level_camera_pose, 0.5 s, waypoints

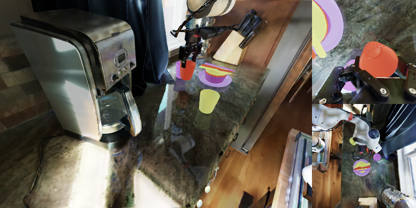R 168 299 712, 0 100 0, -73 0 -68, 76. Camera 420, 1 61 79, 100 -2 0
R542575428500600500427500432076

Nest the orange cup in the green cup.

R544571420500600500427500432037
